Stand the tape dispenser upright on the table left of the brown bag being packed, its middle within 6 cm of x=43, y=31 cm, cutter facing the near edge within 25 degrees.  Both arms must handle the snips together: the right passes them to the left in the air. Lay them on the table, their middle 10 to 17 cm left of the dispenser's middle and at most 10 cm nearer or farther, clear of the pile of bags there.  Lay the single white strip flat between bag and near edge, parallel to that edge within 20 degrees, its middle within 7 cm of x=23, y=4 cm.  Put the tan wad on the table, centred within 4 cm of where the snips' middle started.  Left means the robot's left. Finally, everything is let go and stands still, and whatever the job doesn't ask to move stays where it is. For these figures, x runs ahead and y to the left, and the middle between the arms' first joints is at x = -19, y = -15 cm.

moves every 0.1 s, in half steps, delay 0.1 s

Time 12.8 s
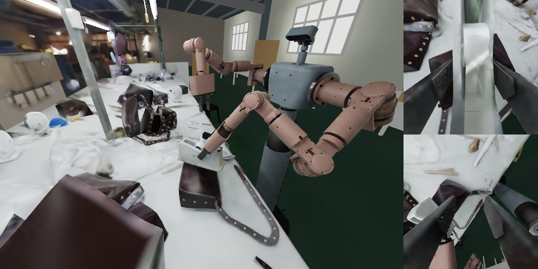C529 R504580468508599489580500560044e536531524 L500610403450583524542499591057e589579348

L517494272498450503490e592442381
L529486290498454503490e592440398
L537480316498458503490e587442419
L537480347499466504490e577450437
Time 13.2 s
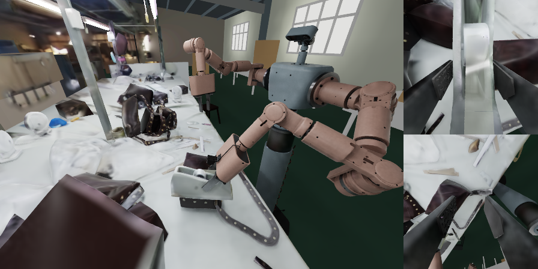C529 R504580468508599489580500560044e536531524 L503609358443582504507500600057e607568324

L531482387500476503490e560462457
L521488432499484502490e535476475
L509494470499492502490e514488490
L502498494
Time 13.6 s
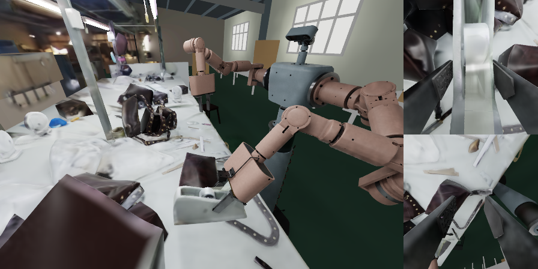C529 R504580468508599489580500560044e536531524 L509605334441581492487500599057e619560314

hold
hold
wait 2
L496524495e500512503
L487586491e505546506
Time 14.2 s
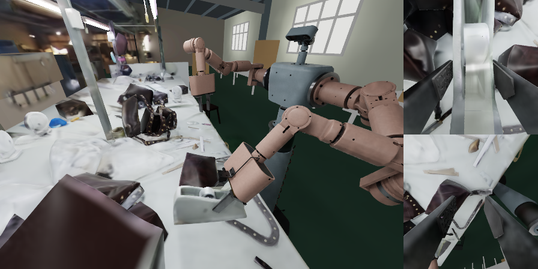C529 R504580468508599489580500560044e536531524 L509605334441581493487500599057e620560314

L487656494501498498490e512582514
L500694500e523600519
L517690510500502497490e529594521
L524636512e527566514
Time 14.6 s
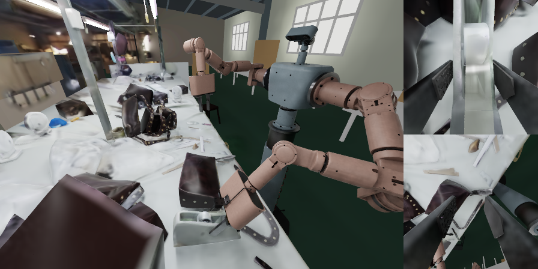C529 R504580468508599489580500560044e536531524 L508636332441580491486500599057e623575316

L513560506e513528506
L503514502
hold
hold
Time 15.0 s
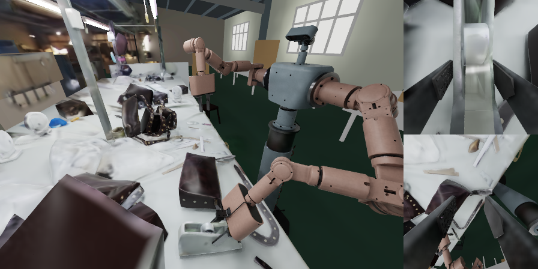C529 R504580468508599489580500560044e536531524 L510648333441581492487501599057e625582318

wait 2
L500502500
L500504500
L500506500
L500506500
Le501518508
L500504500e503520510
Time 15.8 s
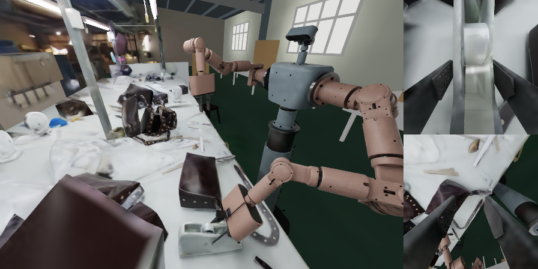C529 R504580468508599489580500560044e536531524 L510648333441581492487501599057e625582318

L500506500
L502506501
L500506500
hold
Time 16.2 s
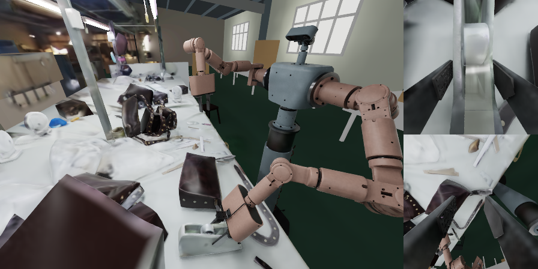C529 R504580468508599489580500560044e536531524 L510649333442581492486500599057e626585319

L500504500
L500504500
L500506500
L500506500
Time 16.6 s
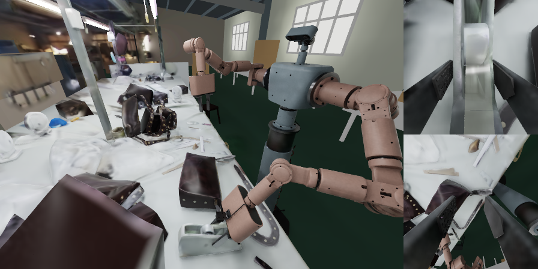C529 R504580468508599489580500560044e536531524 L510650333441581492486500599057e626585319

L502506501
L502506501
L500506500
L500506500
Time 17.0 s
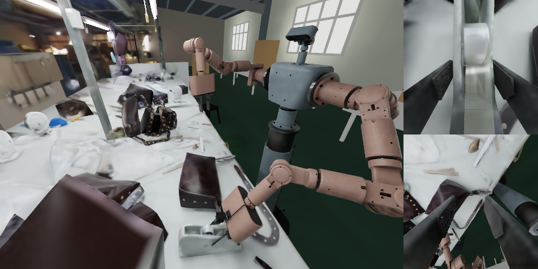C529 R504580468508599489580500560044e536531524 L510651333441580492486500599057e626585320

L500500500
hold
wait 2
L500502500500500500526
L500502500500500500526
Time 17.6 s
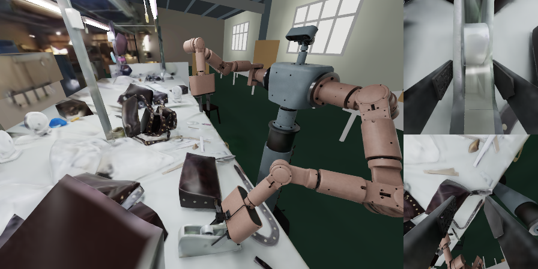C529 R504580468508599489580500560044e536531524 L509651333441580492486500599061e626586320

L500502500500500500517
hold
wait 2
L500452500
L500404500
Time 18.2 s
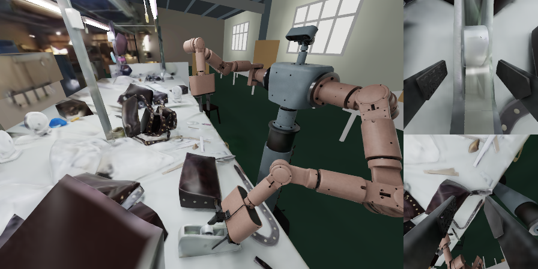C529 R504580468508599489580500560044e536531524 L509650333441580492486500599082e626586320

L497378498
L498378496
L497376498499500502461
L497376498499500502461
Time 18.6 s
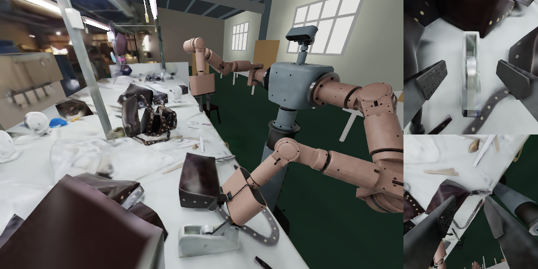C529 R504580468508599489580500560044e536531524 L509626334441580492487500599071e623574316

L498426499500500500483
L498474499502500501495
hold
hold
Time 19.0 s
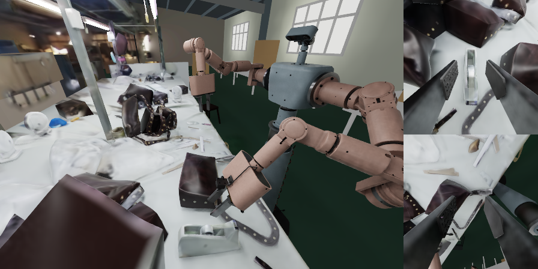C529 R504580468508599489580500560044e536531524 L508612334440579492487500599044e621567315

hold
hold
R495506504498498499500e495508504
R479520519495496497500e481524521
R458542542490494493500e462550544
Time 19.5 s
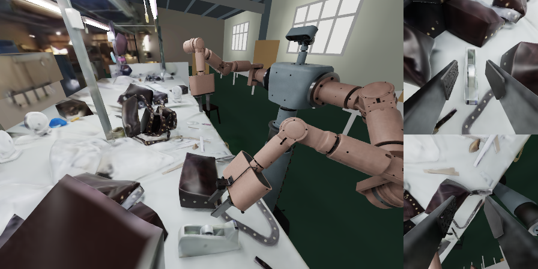C529 R503581469509599488580500561044e534533526 L508613334440579492487500599044e621567315

R439568569485492490500e446576569
R425594599482490487500e441600593
R423618629481488489500e447620617
R429636658482488494500e459636640
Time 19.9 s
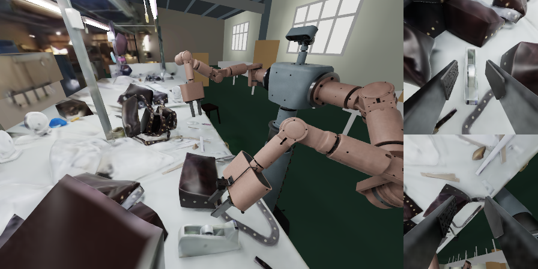C529 R490596484517596478574503568044e525549541 L508613334440579492487500599044e621567315

R445650692487488498500e478642659
R468658718493486500500e503638672
R496654735498482503500e528626679
R523642741504478505500e549608680
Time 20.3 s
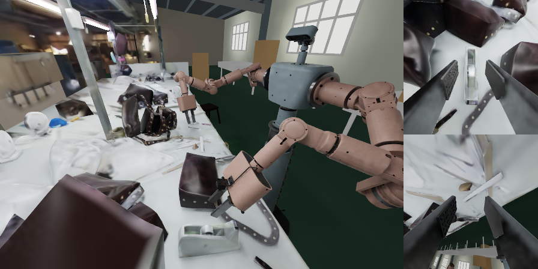C529 R481625522520594471563510577044e522575572 L508613334440580492487500599044e621567315

R546622739508474506500e566582674
R567598727512472504500e574558662
R577574706516470502500e576534645
R578552678516470499500e570512623
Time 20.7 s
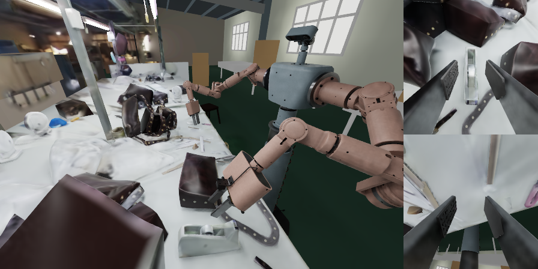C529 R491647568522596480544508589044e534591605 L508613334440580492487500599044e621567315

R569532642514474498500e560500599
R555518603511480498500e545494571
R533508560506488499500e529496542
R516504526e513498516
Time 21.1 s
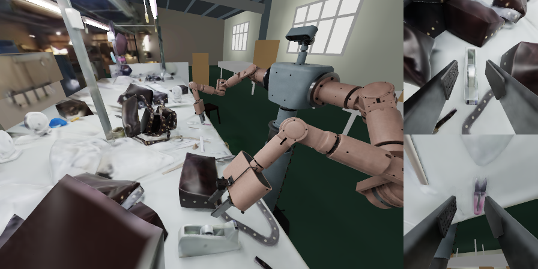C529 R503653594525597492528501596044e545592623 L508613334440580492487500599044e621567315

R504502508
R500500500
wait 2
R506514502500502500500e508506503
R518542503500506500500e522516511
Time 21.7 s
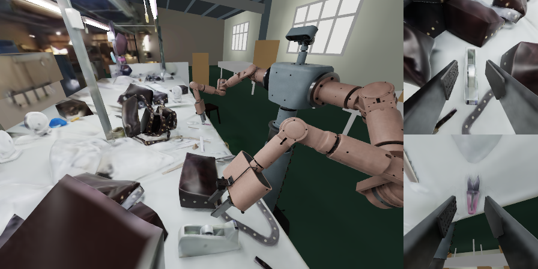C529 R504654596525597493527500596044e546592625 L508613334440580492487500599044e621567315

R523548502501508498500e528518512
R515526503e514510508
R504506501
hold
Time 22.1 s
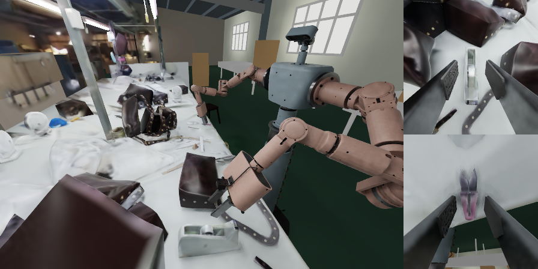C529 R508661596526596492531499595044e550595627 L508613334440580492487500599044e621567315

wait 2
R500502500
R500504500
hold
R500504500
R500504500
R500504500
hold
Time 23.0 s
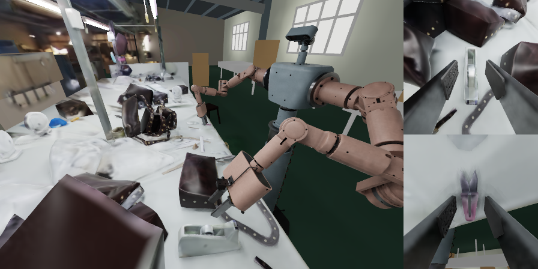C529 R507661596525596492531500595044e550595627 L508613334440580492487500599044e621567315

R500504500
R498504499
R500504500
R500504500
hold
